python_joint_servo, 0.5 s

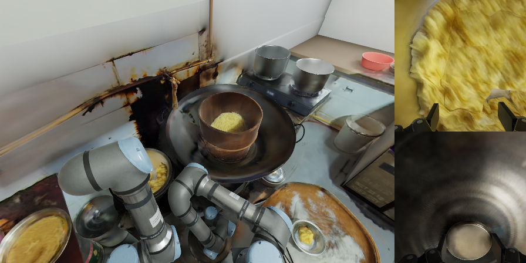R joints -36 -182 -124 29 100 58, 228 -87 325, -20 1 -98, -8 -100 0, 62. L joints -66 -111 -125 -38 94 -39, 465 329 732, -8 4 -100, 88 -47 -9, 78. Camera -101 -38 1747, 69 1 -72, -1 -100 -3
right.servo_j([-0.633, -3.168, -2.166, 0.514, 1.746, 1.009])
right.gripper.move(0.062)
left.servo_j([-1.155, -1.930, -2.177, -0.664, 1.637, -0.676])
left.gripper.move(0.078)

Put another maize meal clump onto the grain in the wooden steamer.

right.servo_j([-0.630, -3.216, -2.116, 0.512, 1.747, 1.010])
right.gripper.move(0.045)
left.servo_j([-1.152, -1.946, -2.179, -0.647, 1.635, -0.673])
left.gripper.move(0.077)
